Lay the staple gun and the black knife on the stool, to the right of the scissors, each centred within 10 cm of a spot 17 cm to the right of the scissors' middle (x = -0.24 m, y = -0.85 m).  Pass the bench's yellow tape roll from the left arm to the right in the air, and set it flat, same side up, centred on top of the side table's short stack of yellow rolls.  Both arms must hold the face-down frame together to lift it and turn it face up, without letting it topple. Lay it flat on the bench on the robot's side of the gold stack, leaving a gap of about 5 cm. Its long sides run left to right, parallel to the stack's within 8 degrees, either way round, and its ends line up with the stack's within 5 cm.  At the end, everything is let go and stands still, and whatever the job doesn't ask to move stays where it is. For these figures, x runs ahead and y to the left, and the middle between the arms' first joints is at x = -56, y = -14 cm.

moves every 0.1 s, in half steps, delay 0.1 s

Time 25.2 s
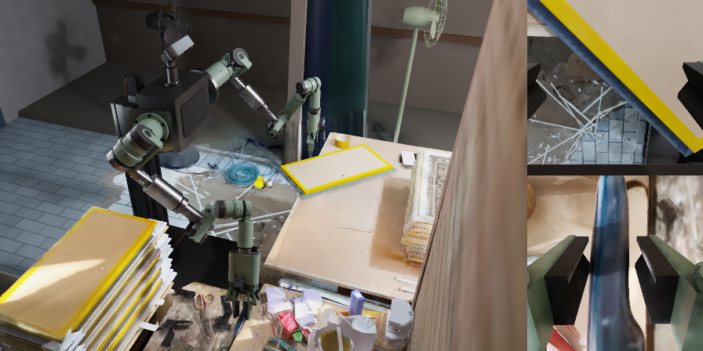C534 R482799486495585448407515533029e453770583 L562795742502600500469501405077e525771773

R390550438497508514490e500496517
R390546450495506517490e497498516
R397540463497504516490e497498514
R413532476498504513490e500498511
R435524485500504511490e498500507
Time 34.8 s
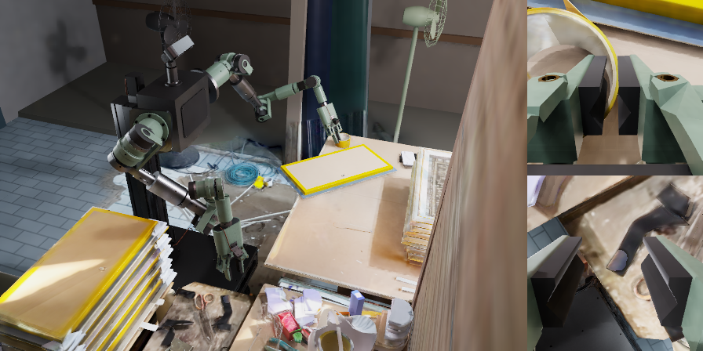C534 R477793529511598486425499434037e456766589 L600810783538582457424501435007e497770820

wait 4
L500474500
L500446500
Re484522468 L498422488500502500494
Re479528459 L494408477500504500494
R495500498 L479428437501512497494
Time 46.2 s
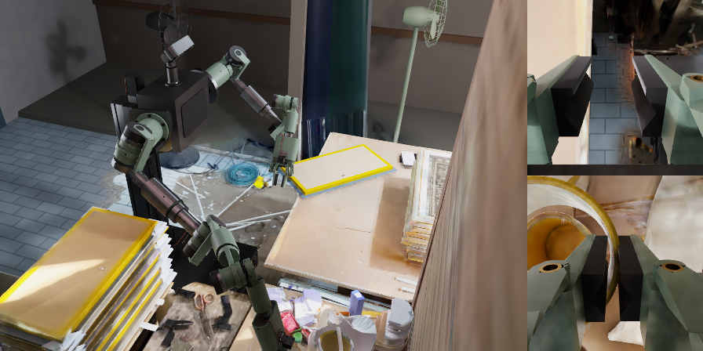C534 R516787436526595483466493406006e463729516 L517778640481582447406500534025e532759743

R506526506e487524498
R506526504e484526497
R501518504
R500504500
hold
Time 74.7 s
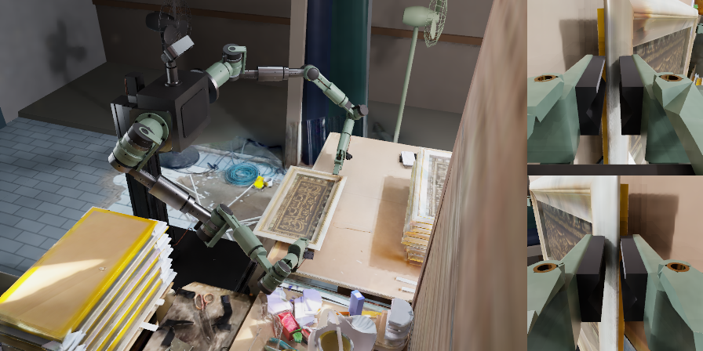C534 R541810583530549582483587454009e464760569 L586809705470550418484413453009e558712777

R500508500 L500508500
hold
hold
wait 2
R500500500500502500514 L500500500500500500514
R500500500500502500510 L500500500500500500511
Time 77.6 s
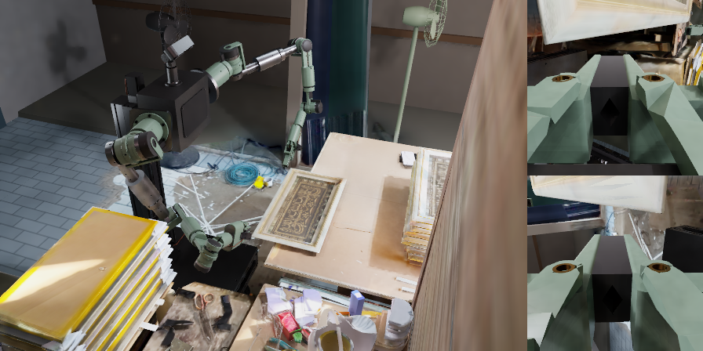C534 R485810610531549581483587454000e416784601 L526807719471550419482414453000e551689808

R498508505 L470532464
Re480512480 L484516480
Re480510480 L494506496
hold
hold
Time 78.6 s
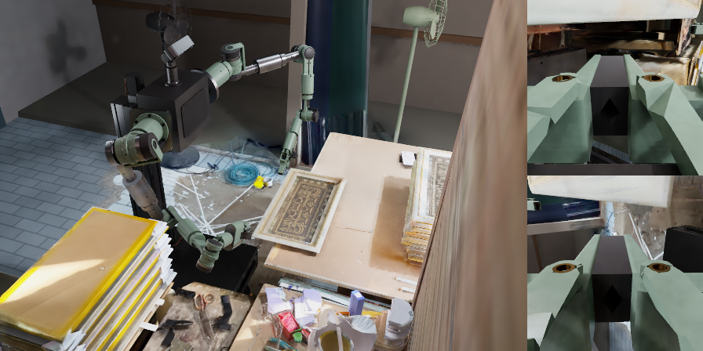C534 R484812612531549582483587454000e411786599 L521812713470551419483414452000e554695802

hold
R517500494492500503500 L515500495506500498500
R532500488487498505500 L531500491511500496500
R555500493486498503500e527504463 L552498492509500495500
R567500497490500502500e529504456 L565498498508500497500
R577500500492498501500 L575498502508500497500
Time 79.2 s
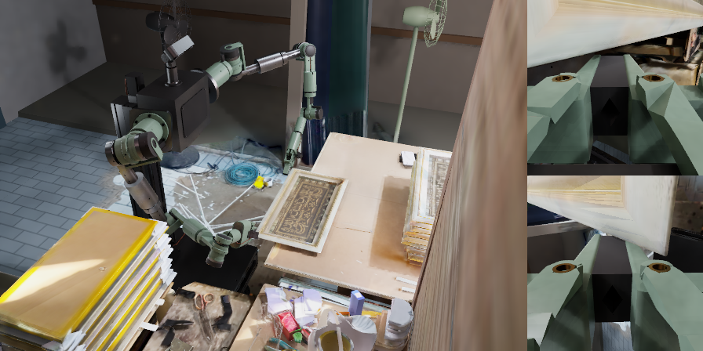C534 R492813611528556578480583448000e416786595 L529812712471556422482417447000e555691799

R584500502492498503500 L580498503507500495500
R588498502492498501500 L582500502507500495500
R588498502492498501500e555488457 L582500502507500495500
R588498502490500502500e554486450 L582500504507500495500
R587498498490498502500 L580500505509500497500
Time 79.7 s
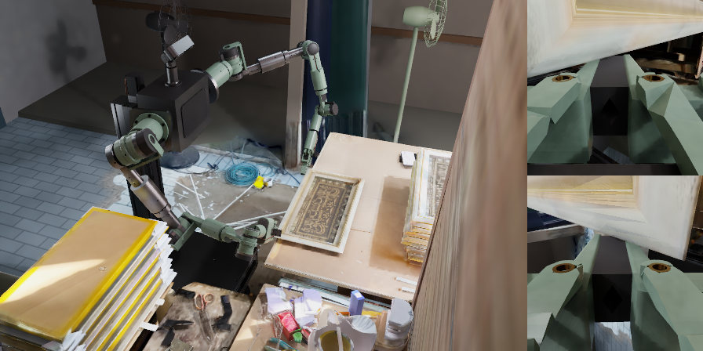C534 R514813611526562574479578442000e430783586 L550812713474562426481421441000e557686790

R587498500492498501500 L580500503509500497500
R588498502492500501500 L582500502507500495500
R588498502492500503500 L580502505508500497500
R588496502492498503500e571456468 L580500505508500497500
R588496502492498501500e569452467 L578502504508500497500
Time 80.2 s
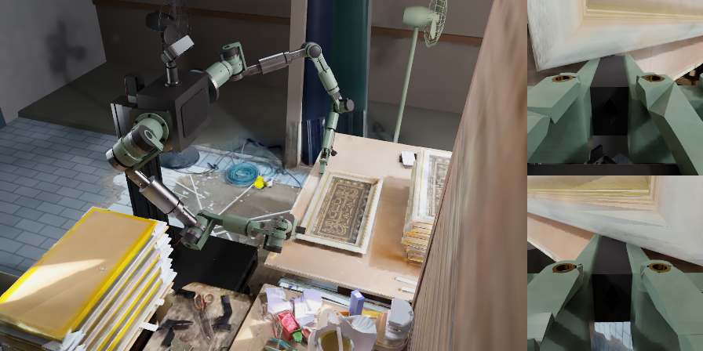C534 R538814612523568569477573435000e449773579 L574812714476568431479427435000e559686779

R587496500492498501500 L578502504508500497500e508520450
R573496501492500501500 L565502504508500497500e505520456
R560494502494500500500 L552502502506500498500
R532498499 L529502502
R512496498 L507502502
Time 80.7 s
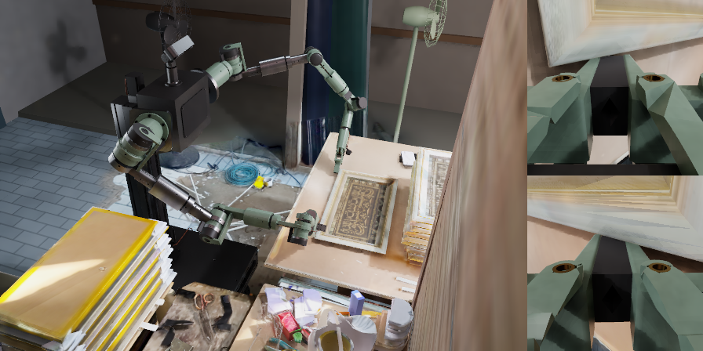C534 R554813613522572566477569432000e462764575 L589812715478572435478431431000e561690771

hold
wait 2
R479494508 L477494508
R456488514 L455488516
R433468516500500500540 L444462529499500498540
R423448515500500500540 L437442538499500498540
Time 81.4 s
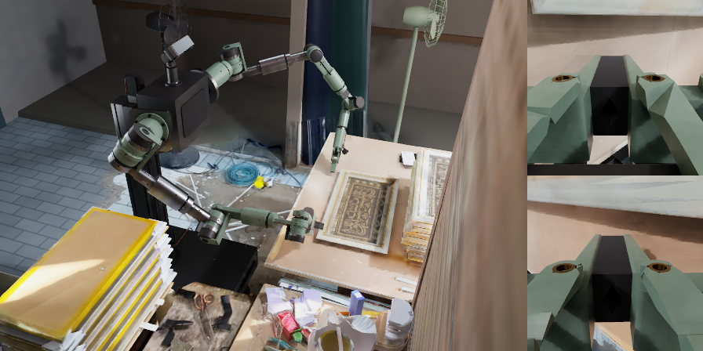C534 R549810614523573565477569431003e459766577 L582811717477572435478431431002e560685774

R414436514500498500539 L435426543500500500540e476402545
R411430513500498500520 L434420545500500500521e471400538
R431444510500500500507e473522501 L450434533499498498507
R450460508e481516490 L465452521
R475480501 L483476511e492474501
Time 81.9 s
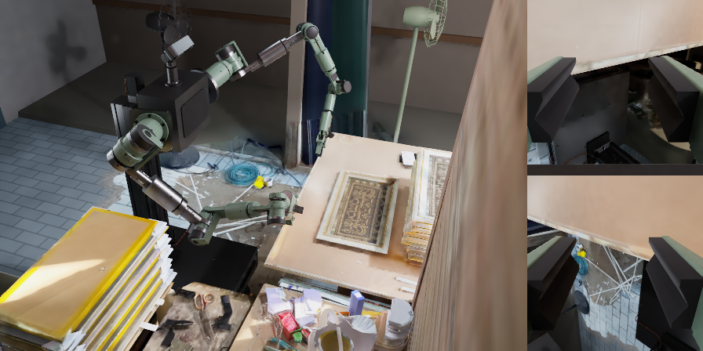C534 R530794617522572565477569431043e450773582 L566794728477573435478431431044e554664785

R494496500 L499492503e502494487
hold
hold
hold
hold
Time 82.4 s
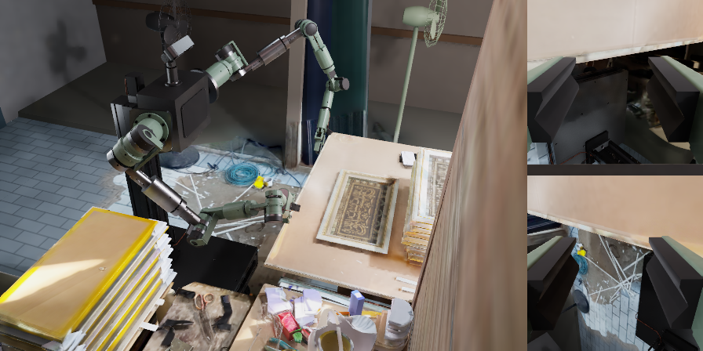C534 R528793617523572565477569431043e449774581 L565792729478573435478431431044e553661785

hold
hold
hold
hold
hold
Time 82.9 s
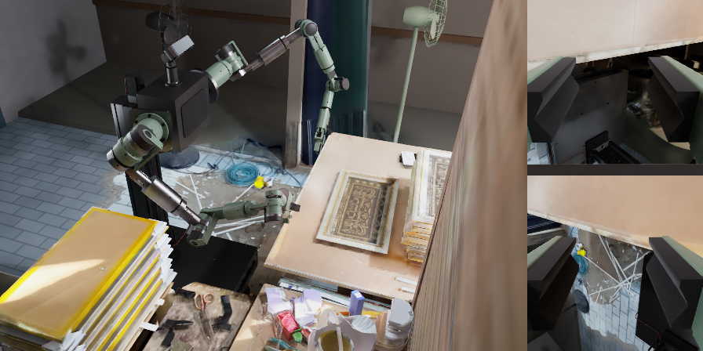C534 R528793617523572565477569431043e449774581 L565792729478573435478431431044e553661785

hold
hold
hold
hold
hold
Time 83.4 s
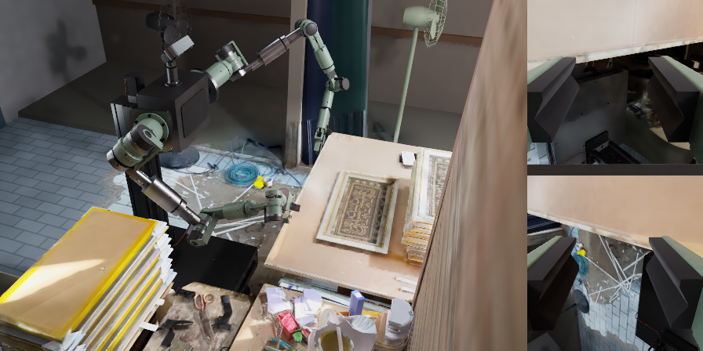C534 R528793617523572565477569431043e449774581 L565792729478573435478431431044e553661785

done
